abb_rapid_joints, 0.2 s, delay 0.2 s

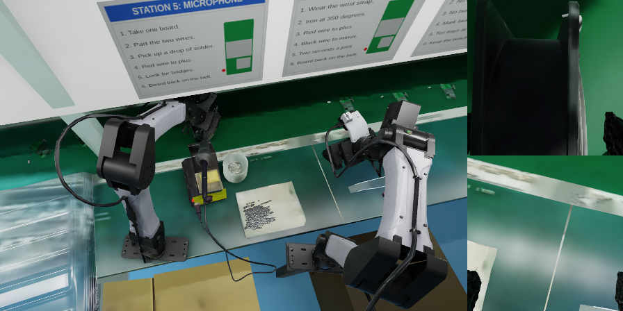R joints -19 70 67 -64 -23 -43, 274 -275 199, 47 26 -84, 49 -87 0, 94. L joints -13 108 76 -29 5 9, 443 140 69, 44 -19 -88, -39 -92 0, 87. Camera -102 6 824, 47 3 -88, 6 -100 0
T_ROB_R: MoveAbsJ [-18.5,69.5,67.0,-64.2,-23.2,-43.4], vmax, fine, tool0;
T_ROB_R: g_MoveTo 93.6;
T_ROB_L: MoveAbsJ [-12.7,108.3,75.6,-28.6,4.8,8.8], vmax, fine, tool0;
T_ROB_L: g_MoveTo 87.4;

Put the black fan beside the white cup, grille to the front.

T_ROB_R: MoveAbsJ [-18.6,70.0,67.4,-64.7,-23.7,-43.6], vmax, fine, tool0;
T_ROB_R: g_MoveTo 94.0;
T_ROB_L: MoveAbsJ [-12.7,108.3,75.7,-28.4,4.8,8.8], vmax, fine, tool0;
T_ROB_L: g_MoveTo 87.0;
